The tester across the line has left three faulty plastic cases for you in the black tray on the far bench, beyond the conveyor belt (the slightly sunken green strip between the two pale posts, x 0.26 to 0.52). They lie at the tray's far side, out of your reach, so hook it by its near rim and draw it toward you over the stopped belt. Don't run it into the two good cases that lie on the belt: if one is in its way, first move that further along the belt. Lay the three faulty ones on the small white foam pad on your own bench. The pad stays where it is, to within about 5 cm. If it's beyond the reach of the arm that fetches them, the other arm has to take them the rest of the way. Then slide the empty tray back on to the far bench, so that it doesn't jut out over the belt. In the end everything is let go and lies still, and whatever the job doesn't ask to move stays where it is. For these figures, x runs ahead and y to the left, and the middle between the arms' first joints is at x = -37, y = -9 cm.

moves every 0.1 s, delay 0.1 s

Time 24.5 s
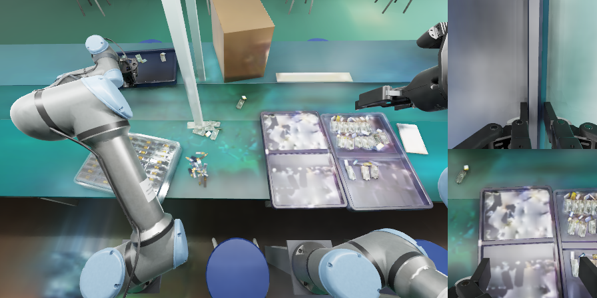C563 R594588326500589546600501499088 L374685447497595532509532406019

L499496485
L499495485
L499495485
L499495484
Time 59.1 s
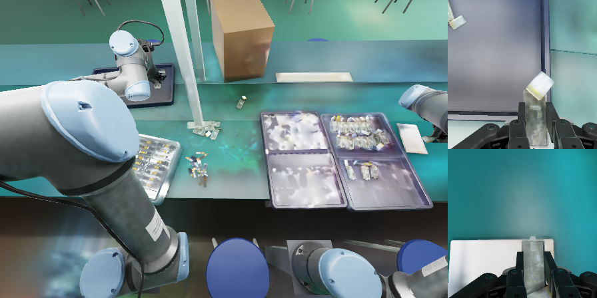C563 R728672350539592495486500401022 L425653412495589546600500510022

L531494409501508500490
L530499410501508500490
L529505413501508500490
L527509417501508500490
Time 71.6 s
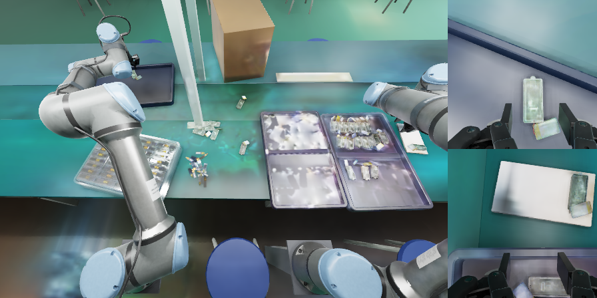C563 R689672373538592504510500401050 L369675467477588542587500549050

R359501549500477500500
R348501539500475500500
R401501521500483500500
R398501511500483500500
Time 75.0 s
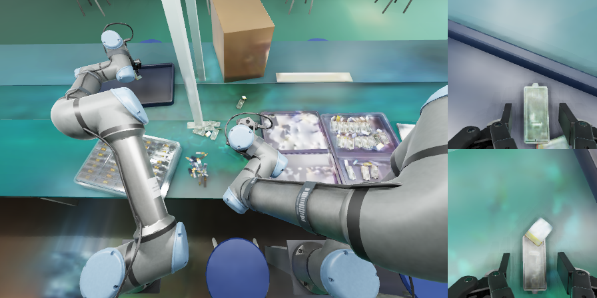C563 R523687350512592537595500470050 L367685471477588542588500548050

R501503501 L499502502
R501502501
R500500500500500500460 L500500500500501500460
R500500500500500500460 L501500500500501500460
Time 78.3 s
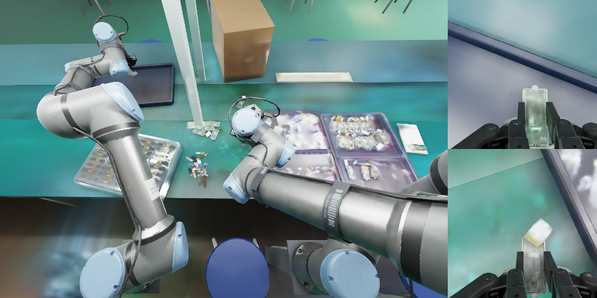C563 R531673357515592536593500462022 L367674467477588542588500548023

R569496557500520499490
R586496560500523499490
R604497561500525499490
R621497557500527500490
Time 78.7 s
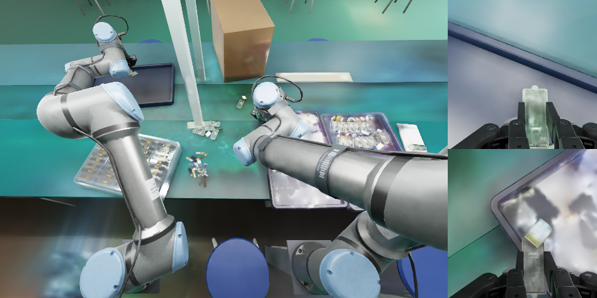C563 R565671381526592530576500435022 L367674467477588542588500548023

R637497550500528500490
R650498539500529500490
R600500521499519500490
R605501511499519500490
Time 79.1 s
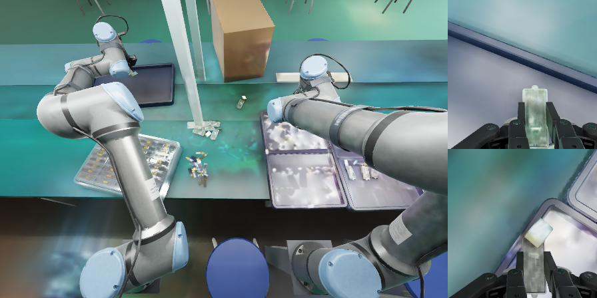C563 R609670394533592521553500415022 L367674467477588542588500548023

R622501501499521500490
R609501501500519500490
R608502490500518500490
R618503478500520500490
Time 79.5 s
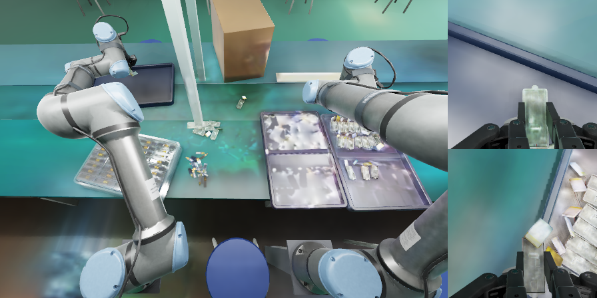C563 R642670394537592513535500406022 L367674467477588542588500548023

R607502479500518500490
R598503471499517500490
R601503462499517500490
R632504445500522500490
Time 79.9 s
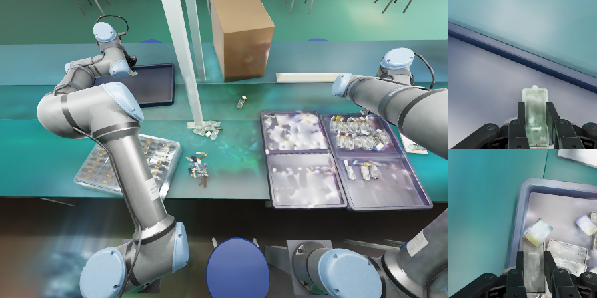C563 R685671384539592504510500400022 L367674467477588542588500548023

R611504443500519500490
R588504449500515500490
R564504458499512500490
R538504474500507500490
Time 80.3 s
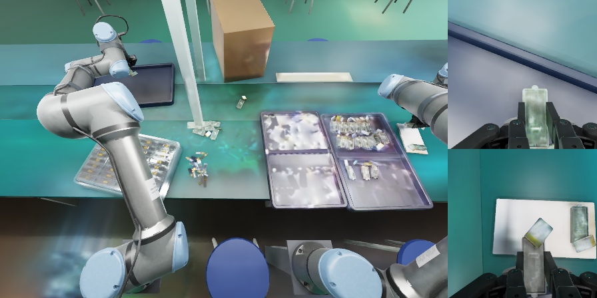C563 R720672365539592496489500401022 L367674467477588542588500548023

R517502488500503500490
R505502497
hold
hold
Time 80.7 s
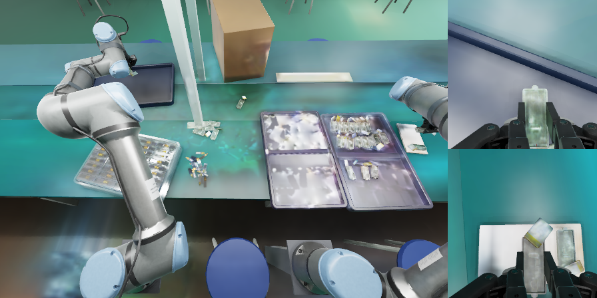C563 R724672362539592495486500401022 L367674467477588542588500548023

hold
hold
hold
hold
hold
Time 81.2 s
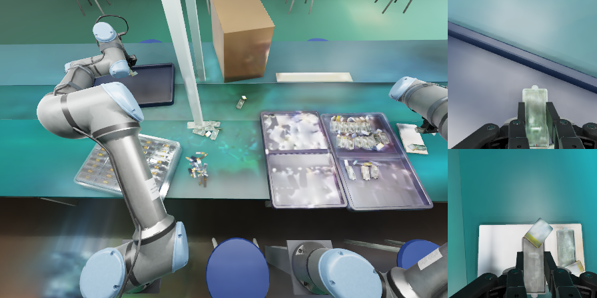C563 R724672362539592495487500401022 L367674467477588542588500548023

hold
L502499499
L507495496500501500490
L515490491500502500490
L524483486500504500490
L531479479500506500490
L537475472500507500490
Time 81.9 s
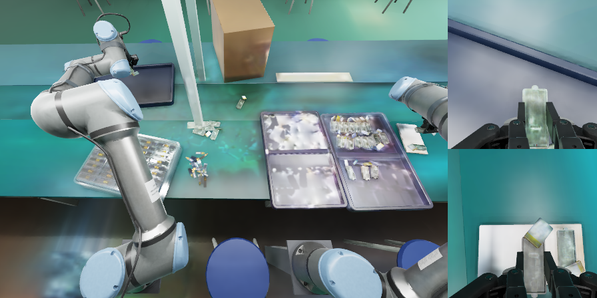C563 R724672362539592495487500401022 L375668461479588543590500543023

L544473464500508500490
L549471457500508500490
L553471449500509500490
L556473441500509500490
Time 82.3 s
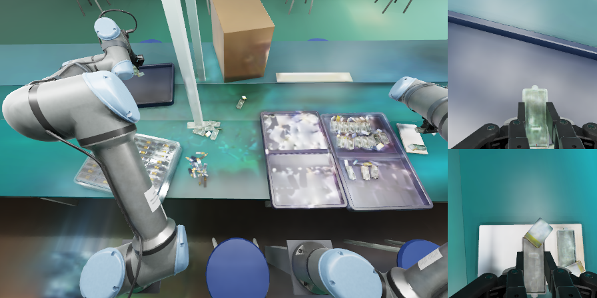C563 R724672362539592495487500401022 L390659448483588544594500535023

L559477432500510500490
L560480425500511500490
L559483419500511500490
L558488414500511500490
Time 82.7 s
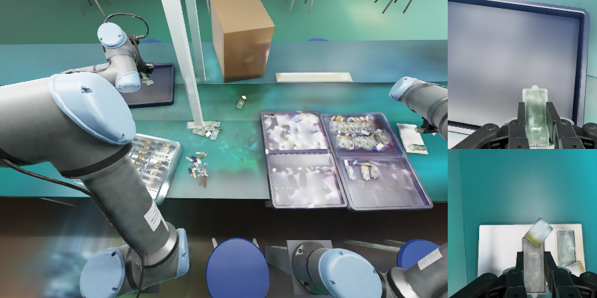C563 R724672362539592495487500401022 L411651421489588546597500522023

L556495410500510500490
L554499409500511500490
L550504409500510500490
L545508411500510500490
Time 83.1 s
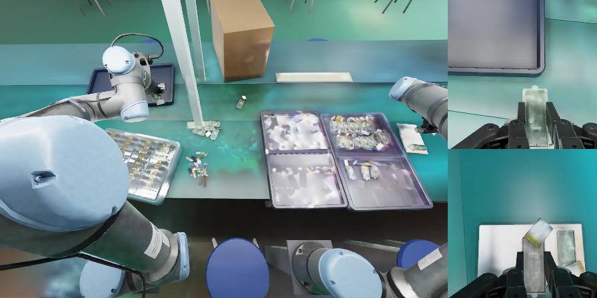C563 R724672362539592495487500401022 L431650389495588547600500509023

L541512415501509500490
L536515421501508500490
L531516429500507500490
L525515439500506500490
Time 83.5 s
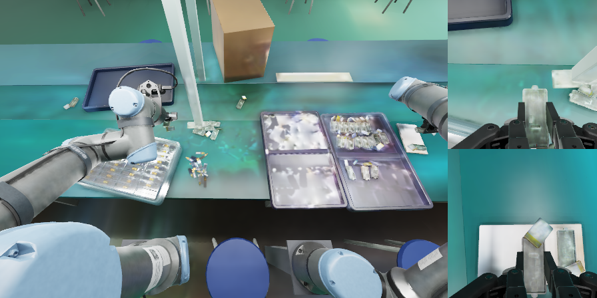C563 R724672362539592495487500401022 L445655359500588548600500499023

L520514451500505500490
L514511464500504500490
L509507478
L504503490
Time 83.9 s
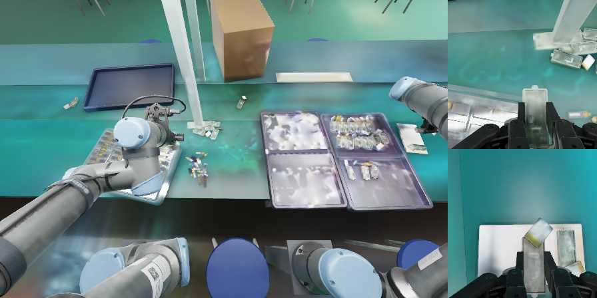C563 R724672362539592495487500401022 L450659345503588548600500494023

L502502497
hold
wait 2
L506502503500501500490
L523504510500503500490
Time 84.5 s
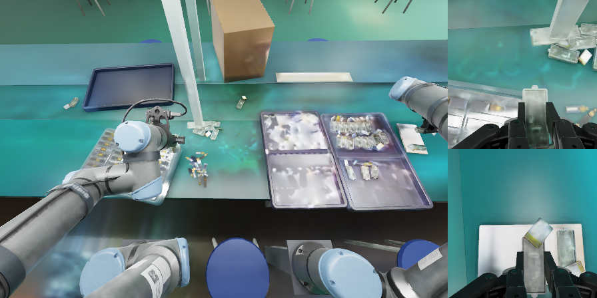C563 R724672362539592495487500401022 L451660344503588548600500494023

L549506520499506500490
L577511527499509500490
L600518526499510500490
L616527517500511500490
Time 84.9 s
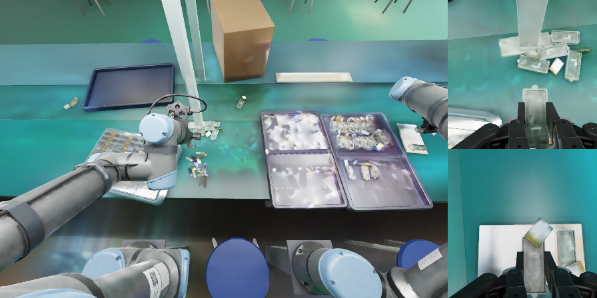C563 R724672362539592495487500401022 L475663352507588546599500484023

L622532505500511500490
L616534494501510500490
L597531487501508500490
L564522487501505500490
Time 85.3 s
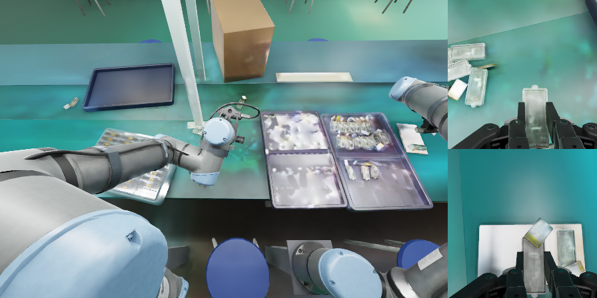C563 R724672362539592495487500401022 L516675352513588546596500472023

L529511493
L507503499
hold
hold
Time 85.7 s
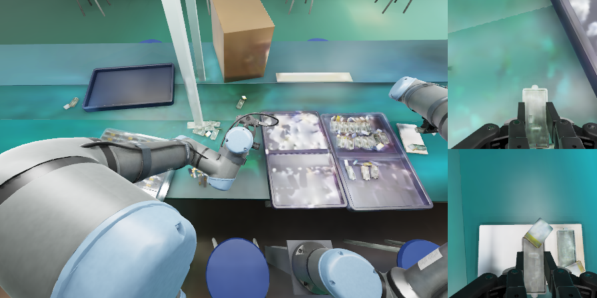C563 R724672362539592495487500401022 L524677350514588546595500470023

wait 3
R500506500 L500504500
R500512500 L500508500
R500517500 L500511500
R499517499 L499512499
R499517499 L499512499
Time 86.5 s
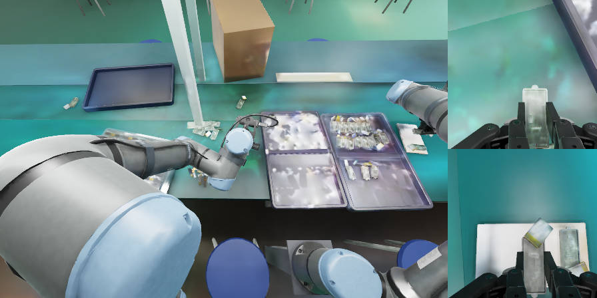C563 R724677362539592495487500401022 L524680350514588546595500470023

R500517499 L499512498
R500518500 L500512499
R500517500 L500511498
R499514500 L500510499
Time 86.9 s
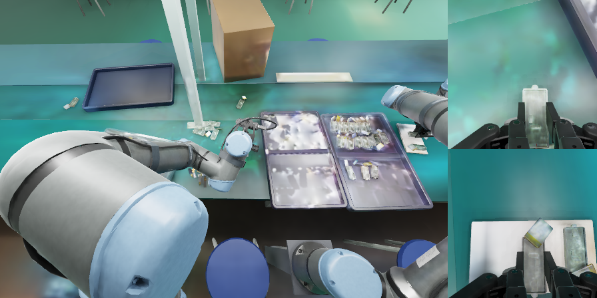C563 R724683362539592495486500401022 L524684350514588546595500470023

R499511500 L500509499
R499507500 L499508499
R499506500 L499507498
R499503500500500500516 L499504498500500500515
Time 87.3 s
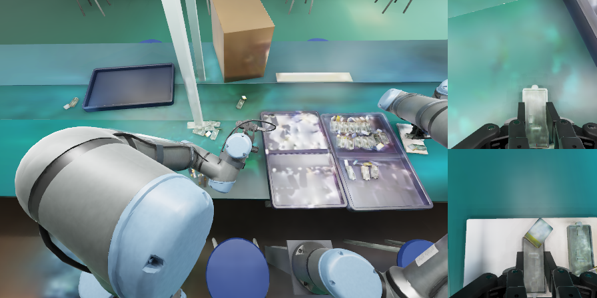C563 R724686362539592495486500401022 L524687350514588546595500470023

R499502500499500500516 L500502499500500500515
R499501500500500500516 L500501499500500500515
R499501500500500500510 L500501499499500500510
R500494500 L500495499
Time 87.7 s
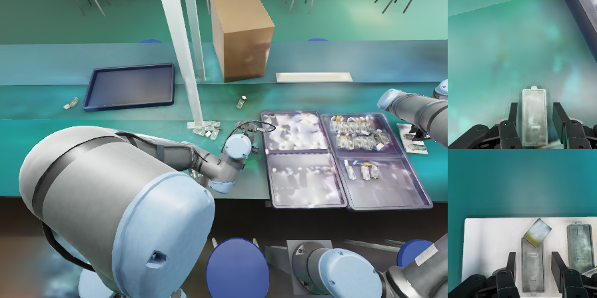C563 R724687362539592495486500401038 L524687350514588546595500470038

R500487500 L500488499
R500482500 L500482500
R501481501500500500512 L500484501
R501481501500500500512 L501487501
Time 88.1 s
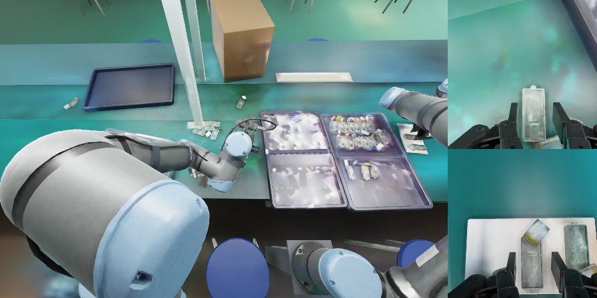C563 R724683362538592494486499401038 L523683350514588545595500470038

R501480501500500500512 L501488501
R500480500 L501488500
R500481500 L501488500
R500481501 L501489501
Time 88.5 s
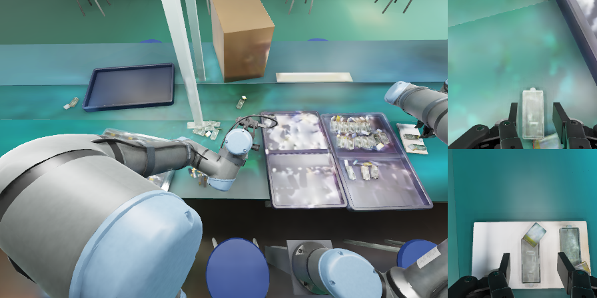C563 R724676362538592494486499401050 L523679350514588545595500470038

R501484501 L501491501
R501489501 L500494501
R501495500 L500496500
R500497500 L500498500
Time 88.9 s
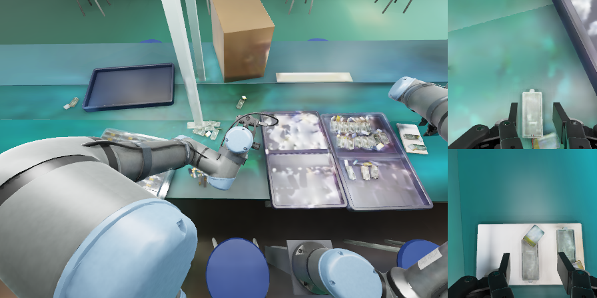C563 R724673362538592494486499401050 L523678350514588545595500470038

R500497500
R500497500
hold
hold
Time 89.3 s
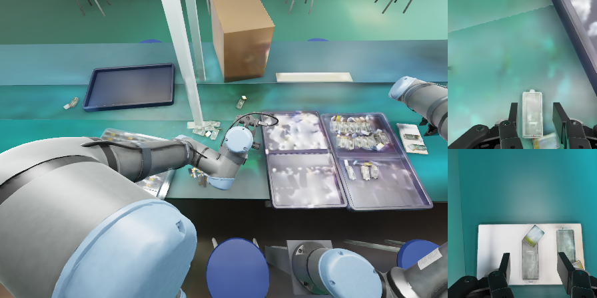C563 R724673362538592494486499401050 L523678350514588545595500470038

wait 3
L496498501
L485495503500502502500
L469491505499504503500
L453487505498506505500
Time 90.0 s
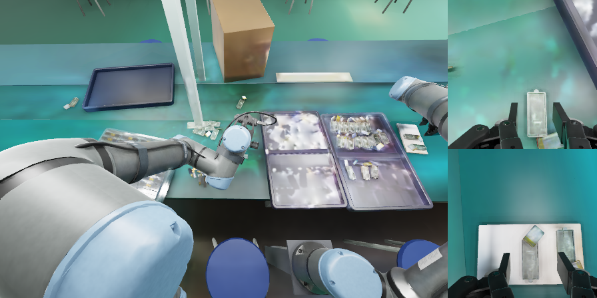C563 R724672362539592494486499401050 L519676351514588545595502468038

L440484504497507505500
L431481500496508506500
L426482495496509506500
L425482489496509506500
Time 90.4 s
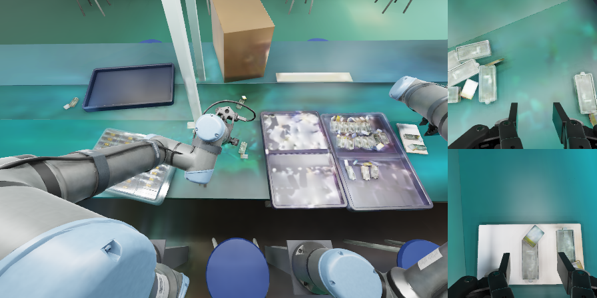C563 R724672362538592494486499401050 L495670351512591540591506459038

L427485483497510505500
L431487479497510503500
L438490475498510502500
L447493475498509502500
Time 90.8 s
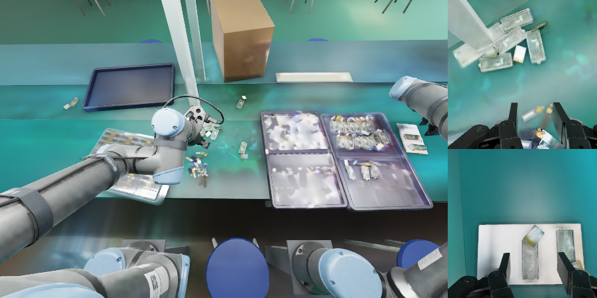C563 R724672362538592494486499401050 L470665344512593535585509447038

L457495475499508502500
L467498479499506501500
L477499483500505500500
L486500490
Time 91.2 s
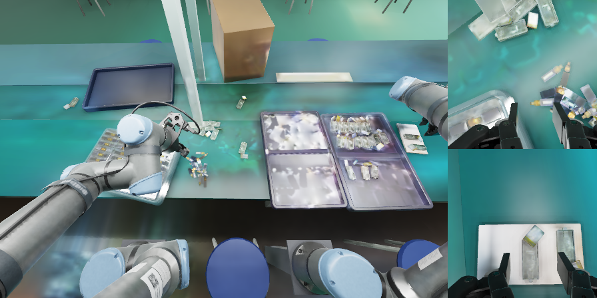C563 R724672362538592494486499401050 L457663336513593533580510440038

L494500495
L498501498
hold
hold
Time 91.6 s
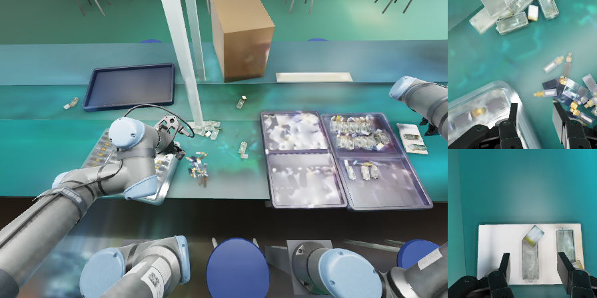C563 R724672362538592494486499401050 L455663334514593533579510439038

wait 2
L498500503500501501500
L492498513500503502500
L483494528501506504500
L473492542501509506500
L463492553502512508500
L454494563502514509500
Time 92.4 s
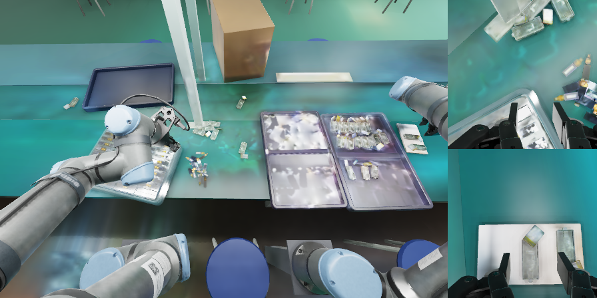C563 R724672362538592494486499401050 L447661347511594533571516432038

L444496569502516510500
L436499573502517510500
L429504573501519511500
L423509572501519511500
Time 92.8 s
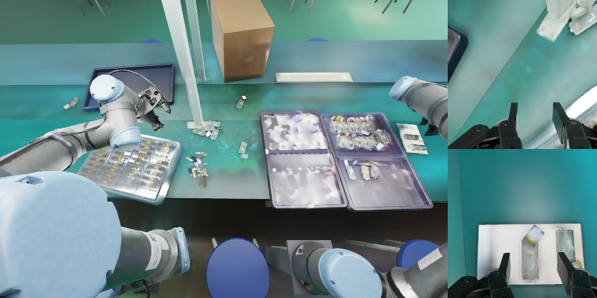C563 R724672362538592494486499401050 L425660373506594534553526419038

L420515567500519512500
L418519561500518511500
L421522553500517510500
L424523546500516509500
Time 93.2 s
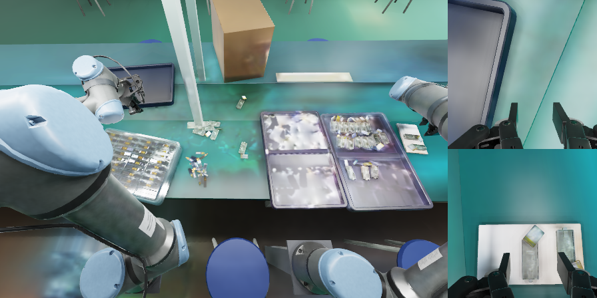C563 R724672362538592494486499401050 L396666395501594533528532409038

L432523537499514508500
L443521529499512507500
L457517519499509505500
L473512511500505503500
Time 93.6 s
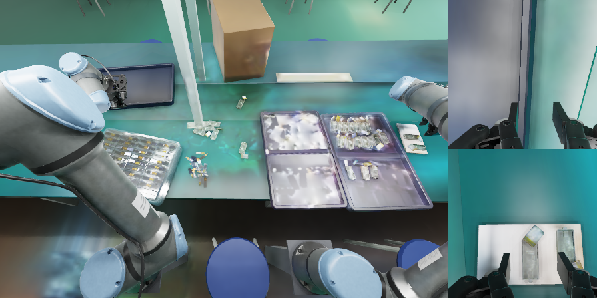C563 R724672362538592494486499401050 L375674406498595532511532406038

L487505505
L497502502
hold
hold
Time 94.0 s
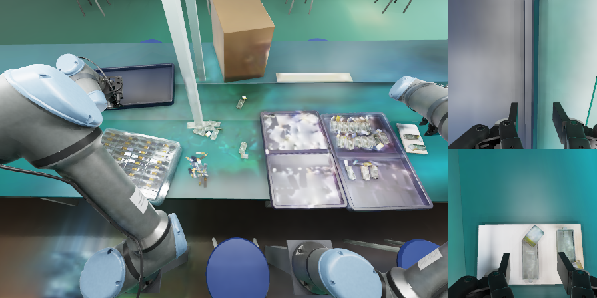C563 R724672362538592494486499401050 L372675407497594533509533406038

hold
R495500504
R479500515500496500500
R455500531500492500500
R428499546500487500500
R404498555500484500500
R381499557500480500500
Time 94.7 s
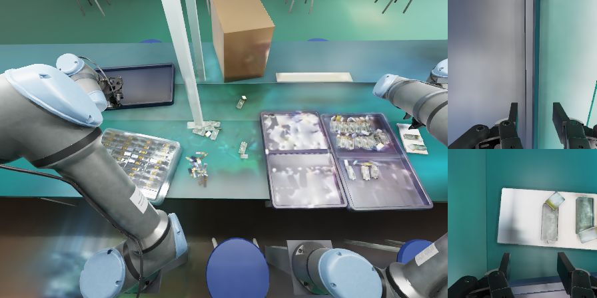C563 R702672376539592499500499400050 L372675408497594533509533406038

R363499554500477500500
R347500546501475500500
R398499527501484500500
R391500517500482500500
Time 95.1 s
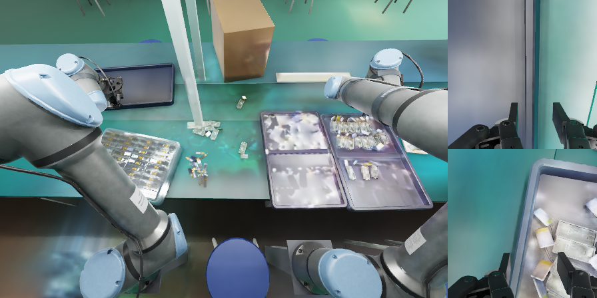C563 R652672392537592511528500404050 L372675408497594533509533406038

R375501509500479500500
R387501506500481500500
R389501495501481500500
R380502483500478500500
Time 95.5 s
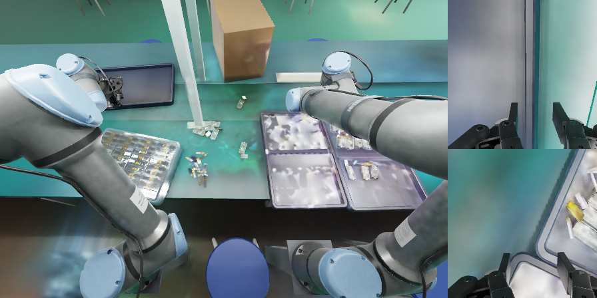C563 R610673393533592520551500414050 L372675408497594533509533406038

R392502484500480500500
R401503475500481500500
R397504463500480500500
R365505443500472500500
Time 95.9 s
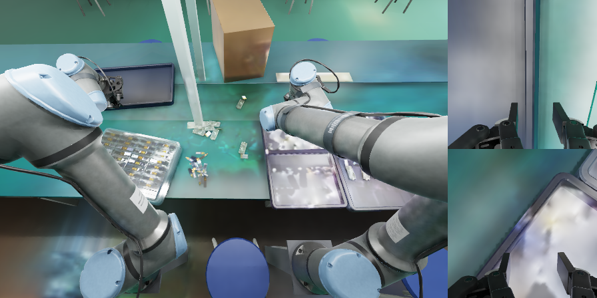C563 R574674384528592527570500429050 L372675408497594533509533406038

R384505437501473500500
R402506435501475500500
R419506437500478500500
R437505442500481500500
